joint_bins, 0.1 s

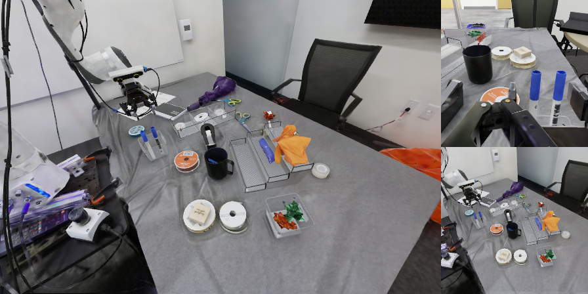R joints 6 28 27 -129 -60 81 -16, 395 0 189, -4 -97 -25, -100 5 -1, 60. Camera 307 -658 536, 40 62 -67, 81 -58 -6

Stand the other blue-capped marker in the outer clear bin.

128 128 128 128 128 128 128 173
